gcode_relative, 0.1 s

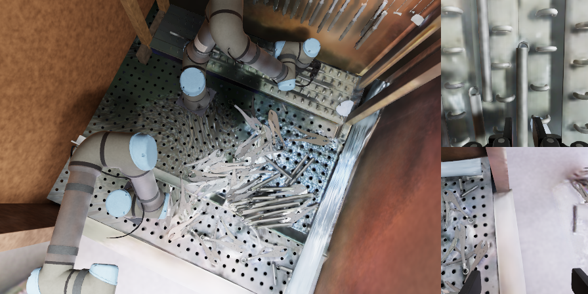R 375 -535 554, 48 0 -88, 0 -100 0, 87. L 400 668 145, -1 0 -100, 8 -100 0, 23. Camera 380 -106 1586, -9 17 -98, 88 48 0

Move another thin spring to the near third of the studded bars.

T2 G91 G1 X-0.1 Y-0.2 Z-6.4 A0.0 B0.0 C0.0 S23.1
